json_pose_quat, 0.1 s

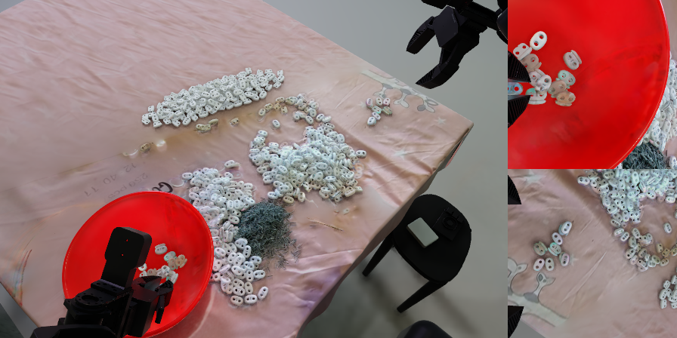R 449 -394 116, 31 27 -91, 67 -74 1, 94. L 523 260 21, 20 -47 -86, -92 -40 0, 13. Camera 265 279 722, 37 -38 -85, -73 -69 -1
{"right": {"position": [0.449, -0.394, 0.116], "rotation": [0.072, -0.913, -0.352, -0.195], "gripper": 0.094}, "left": {"position": [0.523, 0.260, 0.021], "rotation": [0.144, 0.807, -0.529, 0.220], "gripper": 0.013}}

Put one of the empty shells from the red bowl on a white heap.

{"left": {"position": [0.522, 0.261, 0.019], "rotation": [0.143, 0.809, -0.527, 0.217], "gripper": 0.006}}
